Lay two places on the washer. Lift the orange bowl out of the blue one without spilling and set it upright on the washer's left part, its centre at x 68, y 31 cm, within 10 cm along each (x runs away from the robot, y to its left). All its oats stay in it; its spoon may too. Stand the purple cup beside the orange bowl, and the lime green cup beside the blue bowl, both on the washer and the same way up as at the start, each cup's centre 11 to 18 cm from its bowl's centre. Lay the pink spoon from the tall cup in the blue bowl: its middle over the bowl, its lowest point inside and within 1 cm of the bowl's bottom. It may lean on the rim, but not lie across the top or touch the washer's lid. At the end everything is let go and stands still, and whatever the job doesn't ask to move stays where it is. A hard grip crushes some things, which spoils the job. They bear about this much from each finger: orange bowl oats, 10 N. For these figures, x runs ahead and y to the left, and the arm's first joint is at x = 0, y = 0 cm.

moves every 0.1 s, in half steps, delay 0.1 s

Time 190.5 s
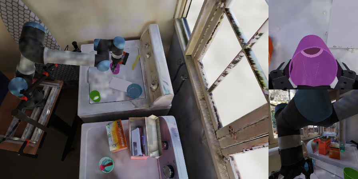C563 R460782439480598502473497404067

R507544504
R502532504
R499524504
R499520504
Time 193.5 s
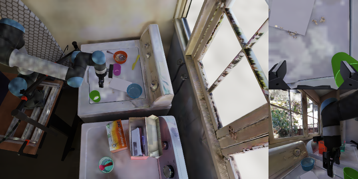C563 R439774399493600500498500400085

R417486380499482489500
R435488407499486489500
R458488439498492493500
R474488463500496494500
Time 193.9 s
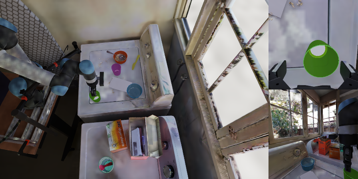C563 R429774384498600500506500400085

R486488480
R494488489
R497490495
R498490496
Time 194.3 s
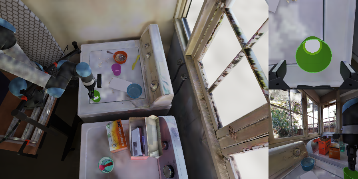C563 R427773380499600500507500400085

R497490497
R499492499
R499494499
hold
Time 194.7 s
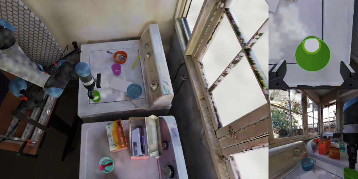C563 R427772380500600500507500400085

hold
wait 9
R501512501
R501522501
R500550503
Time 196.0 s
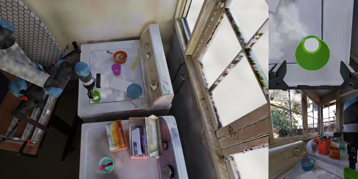C563 R427772380500600500507500400085

R499576501
R497590503
R497594503
R497584503
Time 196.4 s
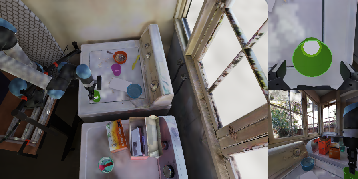C563 R427779380500600500507500400085

R499570501
R499550501
R499532501
R499520501
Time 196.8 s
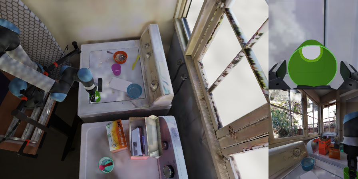C563 R427787380500600500507500400085

R499512501
R499508501
R500506503
hold
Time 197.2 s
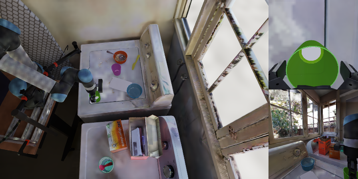C563 R426789380500600500507500400085

hold
hold
hold
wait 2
R499498499500500500482
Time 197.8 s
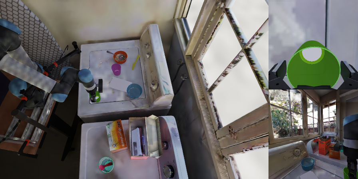C563 R426790380500600500507500400085

R499498499500500500482
R499496499500500500482
R501496499
R501484499500500500493
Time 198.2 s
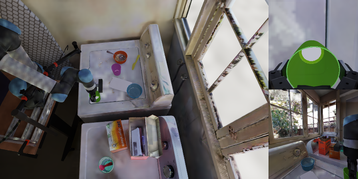C563 R426790380500600500507500400071

R501472499
R519452503
R536432505
R580436515497500500500
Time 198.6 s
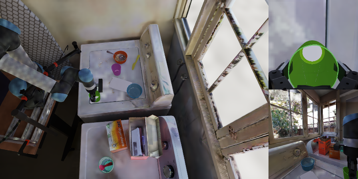C563 R427788380499600500507500400067

R619444523
R652462531
R672478536499498501500
R673494537
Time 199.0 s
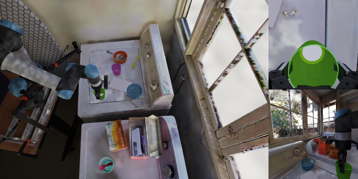C563 R439781383499600499507499400067

R668506538497500503500
R632526530
R596544522
R560552514
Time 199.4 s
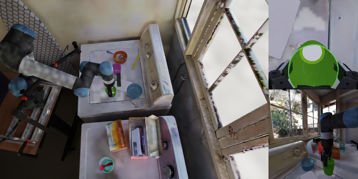C563 R458781387498600499507499400067

R534554507
R519540503
R511526502
R507516501
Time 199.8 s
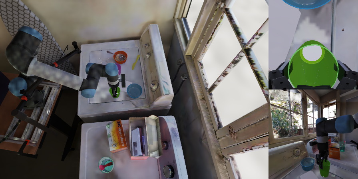C563 R463787388497600498507498400067

R504510501
R503506500
R501504501
hold
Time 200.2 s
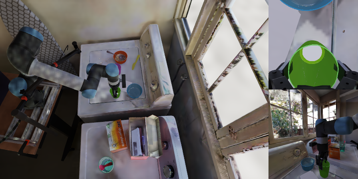C563 R464788388497600498507498400067

hold
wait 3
R500498500500500500518
R500498500500500500518
R500484500501504499518
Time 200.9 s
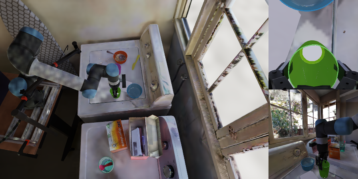C563 R464788388498600498507498400067

R500472500501508499518
R500434497500524497507
R500394494498536496500
R497358465497552495500
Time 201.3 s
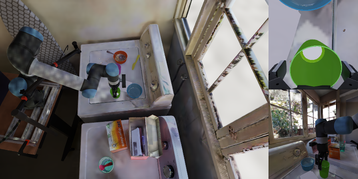C563 R463787389497600498503498400085

R492334434495564493500
R484330389495574493500
R479336355497580492500
R474348329497582492500
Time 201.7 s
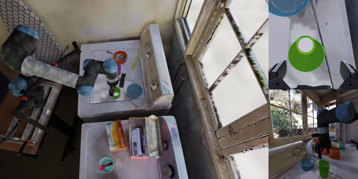C563 R463771382498600497479497402085

R468362311495584490500
R466378298495584490500
R466390289494584492500
R464408282494584492500
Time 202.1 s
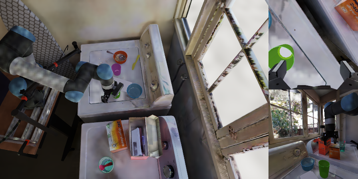C563 R460756361499600496447497415085

R465420278494584492500
R464438274494584492500
R464450271494584492500
R463468268495586493500
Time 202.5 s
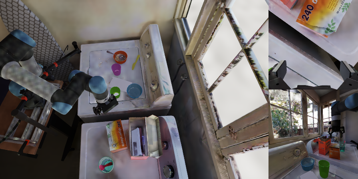C563 R456747335500600494421497438085

R465482267495586493500
R465492267495586493500
R465496267495584493500
R467498282497580495500
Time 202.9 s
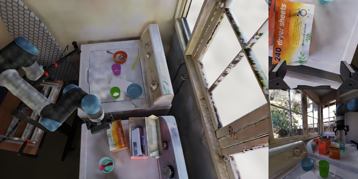C563 R452744308501600492405498470085

R469500295497574495500
R474500334498560496500
R479500371498546496500
R485500414500530497500
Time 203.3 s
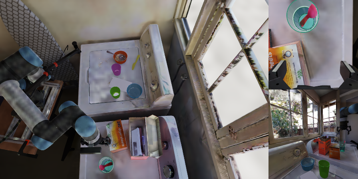C563 R449745284500600490400500500085

R490498448499518499500
R494498471499510499500
R495498485
R495498490
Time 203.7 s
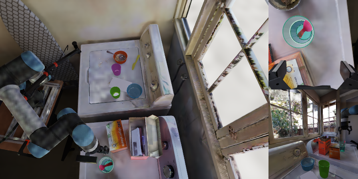C563 R448745277500600490400501509085

R497498492
R497498495
R498498496
hold
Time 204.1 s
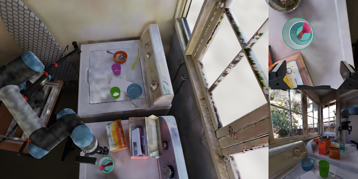C563 R447745276500599490401501510085

hold
hold
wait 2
R501504496501492501460
R504510490503486503460
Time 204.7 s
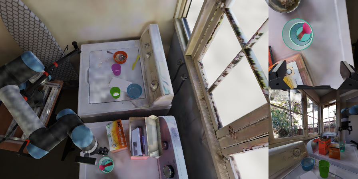C563 R447744275500599490401501510085

R506522473505466507460
R509536460508448512490
R512550441509426516469
R516562425513410522483
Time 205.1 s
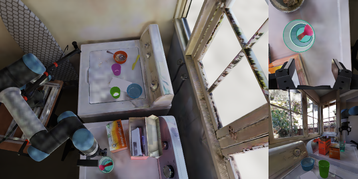C563 R448746272499600491400499499052

R515574420513408522500
R515582420511412521500
R511590437508436515500
R509596454506458511500
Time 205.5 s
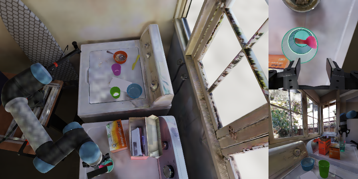C563 R450754263493600494408491463042

R504586471503476505500
R502574486502488504500
R501552493
R499536499
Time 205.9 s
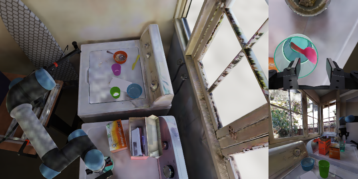C563 R451764259491599494414489451042

R497522500
R499516501
R499512501
R499510501
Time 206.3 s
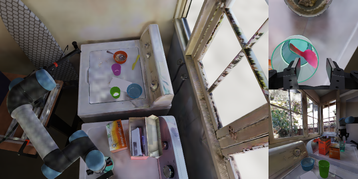C563 R451766259491599494414489450042

R499508501
R499506501
hold
hold
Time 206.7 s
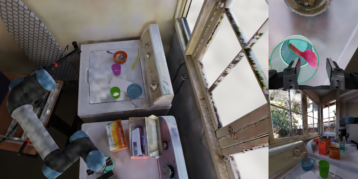C563 R451768259490599494414489450042

hold
hold
hold
R500498500500500500460
R500498500500500500460
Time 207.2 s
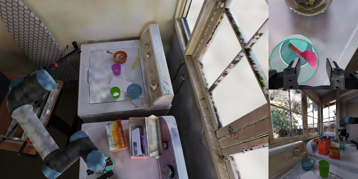C563 R451768259490599495414489450042

R500498500500500500460
hold
R500498500500500500469
R500498500500500500484
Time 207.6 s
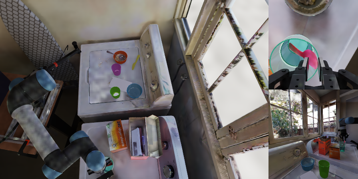C563 R451768259490599495414489450011

R501498499500500500495
R501498499500500500495
R501498499500500500495
R497484500498500496495
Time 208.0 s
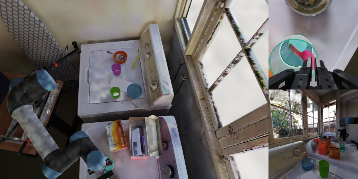C563 R451768259490599495414489450005

R492472500497500495495
R479434503491500489495
R468396503488500484495
R456360504483500480495
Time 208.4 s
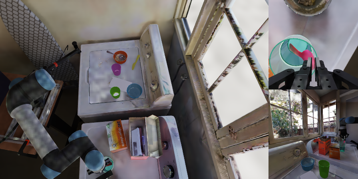C563 R450766259491599494414489450005

R448336507480500477495
R442326507479500476495
R441324509477500474495
R449350508482500478495
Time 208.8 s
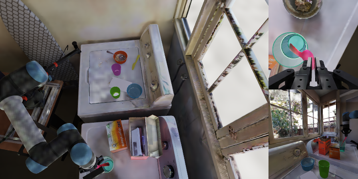C563 R445749259500599487413493450005

R458376508485500481495
R471412506491500486495
R482442505494500492495
R489462503495500493495
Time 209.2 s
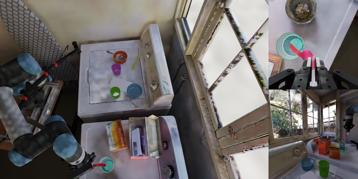C563 R440735259507598481413497451005

R493476505
R495482503
R496484504
R497486503
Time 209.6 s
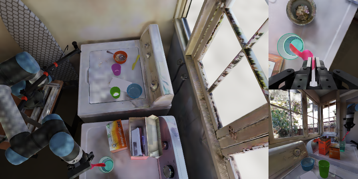C563 R439732259509598480413498451005

R497490503
R499494501
hold
hold
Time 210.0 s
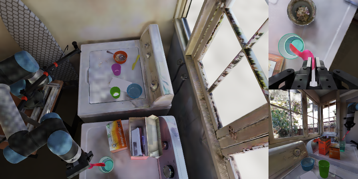C563 R439731260510597479413498451005

hold
R501504499
R501504499
R500504500
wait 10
R501504511500502500495
R501504525501504499495
R501502565501512496495
R500496599501518490495
